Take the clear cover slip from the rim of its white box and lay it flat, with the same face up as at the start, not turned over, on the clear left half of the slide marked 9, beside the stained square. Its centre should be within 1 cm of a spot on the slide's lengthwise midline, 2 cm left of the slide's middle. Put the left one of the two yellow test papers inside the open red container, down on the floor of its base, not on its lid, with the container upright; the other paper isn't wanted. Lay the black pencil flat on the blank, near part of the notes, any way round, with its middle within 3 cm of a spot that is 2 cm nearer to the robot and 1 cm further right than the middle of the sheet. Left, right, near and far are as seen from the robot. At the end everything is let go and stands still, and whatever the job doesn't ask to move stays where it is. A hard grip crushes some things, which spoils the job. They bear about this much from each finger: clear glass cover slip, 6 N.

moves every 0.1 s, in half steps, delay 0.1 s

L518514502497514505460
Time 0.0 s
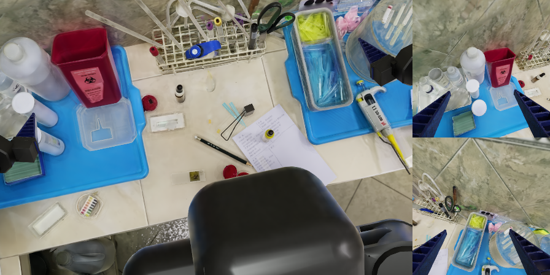C580 R573661324463556574588496547104e632632219 L417668289505561579600498495104e403636172

L536526505493530513460
L545530508491536512460
L543530507491534512460
L542532507491534514470
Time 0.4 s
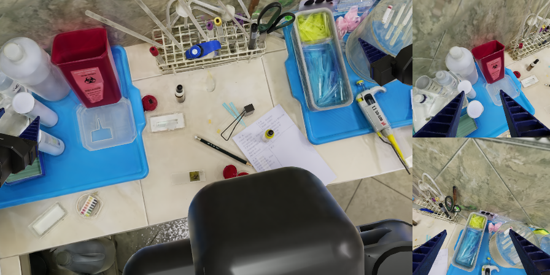C580 R573661324463556574588496547104e632632219 L423672290514565575597505478059e402636176

L542532507491534514486
L542532507489534512500
L542532505489534512500
L542530505491534514500
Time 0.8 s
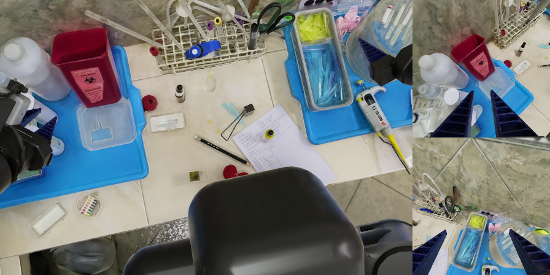C580 R573661324463556574588496547104e632632219 L432679291525571566588512453029e398634184

L542530505491534514500
L542532507491534514500
L542532507491534512500
L542532505491534512500
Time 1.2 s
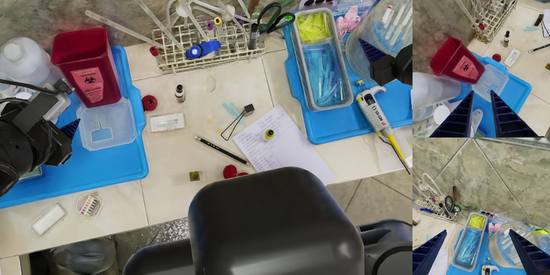C580 R573661324463556574588496547104e632632219 L442686293532579552569518430029e396631197

L540534504489534514500
L540534504489534514500
L540534504491534514500
L540534504491534514500
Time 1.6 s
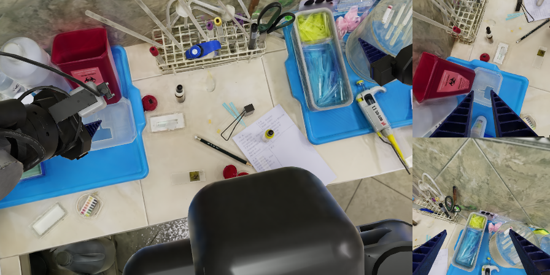C580 R573661324463556574588496547104e632632219 L450692294535585540550519415029e395628210

L540532504491534514500
L538532506491534514500
L538534506491534514500
L538534506489534514500
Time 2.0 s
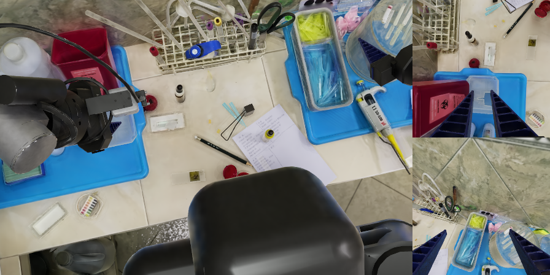C580 R573661324463556574588496547104e632632219 L459699295534591523521517404029e399627227

L540532506489534514500
L540532506491534514500
L540532504491534514500
L534530505491532512500
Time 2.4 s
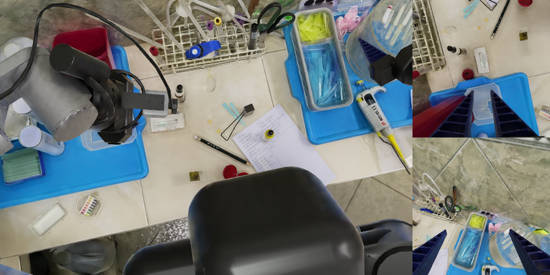C580 R573661324463556574588496547104e632632219 L468706296528596509494511401029e406627243

L527526506494526511500
L522520505494520509500
L512512502497512505500
L510510502497508504500
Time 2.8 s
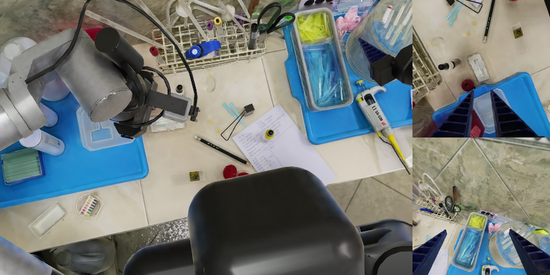C580 R573661324463556574588496547104e632632219 L473710297522597500476505403029e413628253

L512510501497510505500
L512512501497512505500
L508508502497510504500e510520519
L507506504497506504500e506522518
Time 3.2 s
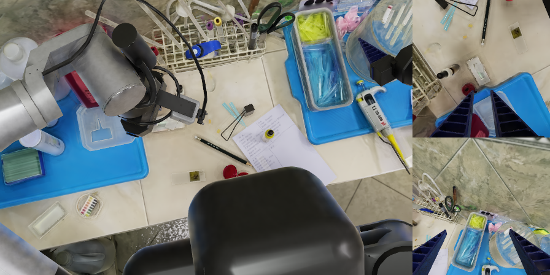C580 R573661324463556574588496547104e632632219 L476712297519598497469503405029e417629257

L510508502498506502500
L510508502499508504500
L508508502499508504500
L506504501
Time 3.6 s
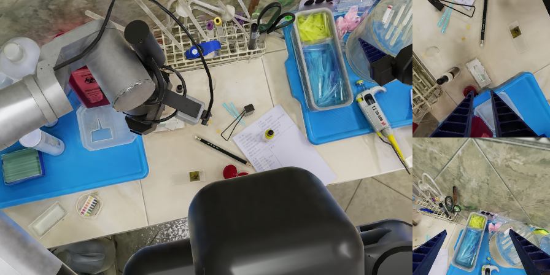C580 R573661324463556574588496547104e632632219 L477713297517598495465501406029e418632260

L500500500
Le498510502
Le498510502
hold
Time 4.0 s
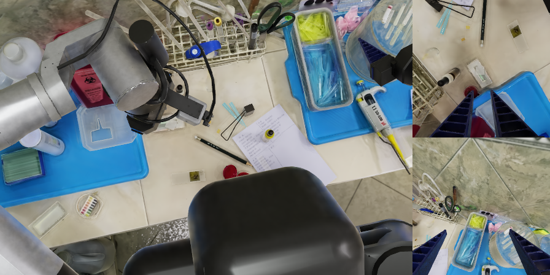C580 R573661324463556574588496547104e632632219 L478714298516599494463501407029e419633261

hold
hold
hold
L504526501500502500500
L508552502500504500500
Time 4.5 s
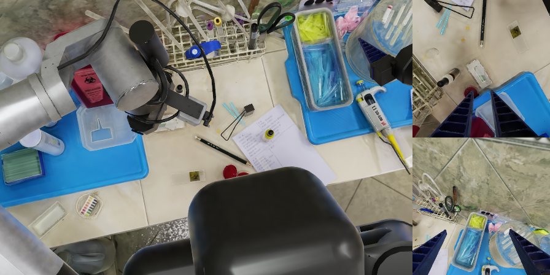C580 R573661324463556574588496547104e632632219 L478714298516599494463501407029e419634261

L505542497
L502534498498502500500
L504534503500502500500
L502538500
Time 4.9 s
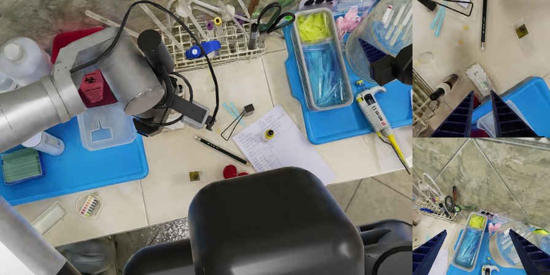C580 R573661324463556574588496547104e632632219 L479722298516598494461501408029e420637263

L502522500500502500500e501526506
L500520500e499526506
L502518502
L502518502
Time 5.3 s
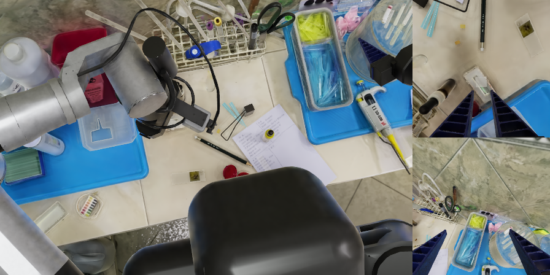C580 R573661324463556574588496547104e632632219 L480727298516599493460500409029e420641264

L500516502
L500514500
L498512502
L498512502
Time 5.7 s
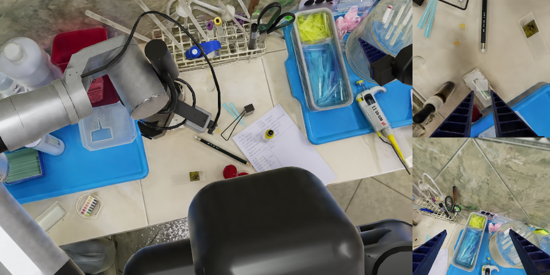C580 R573661324463556574588496547104e632632219 L480730298516598493460501409029e420643265

L500514502
L500510500
L498504500
Le498512500
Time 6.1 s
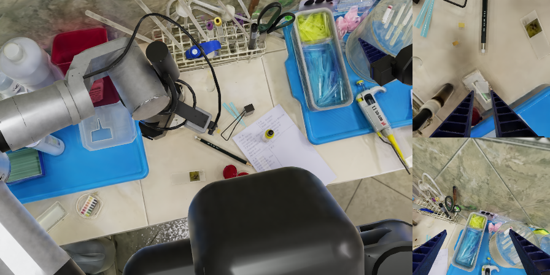C580 R573661324463556574588496547104e632632219 L480732298516598493460500409029e421644265

Le498512500
hold
hold
hold
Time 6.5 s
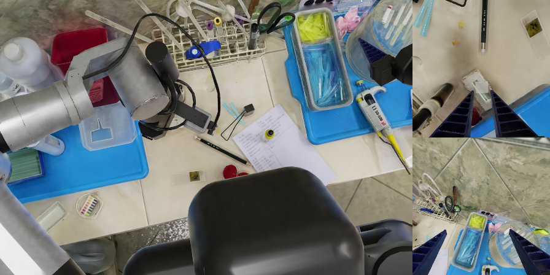C580 R573661324463556574588496547104e632632219 L480732298516598493460500408029e420645265

L500506502500498500500
L500510502
L500512500500496500500
L500512500
L500512500
